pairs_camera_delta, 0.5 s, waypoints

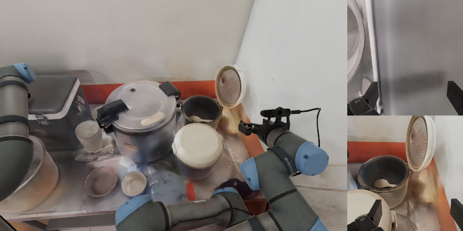R 317 25 728, -5 -28 96, 100 -7 3, 88. L -732 -56 882, -2 46 89, -4 -89 46, 87. Camera 999, 1 -68 -73

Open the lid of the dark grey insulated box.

L: position x=+0 y=+4 z=+4 rotation rx=+0.0 ry=-0.4 rz=-0.4 grip=+1
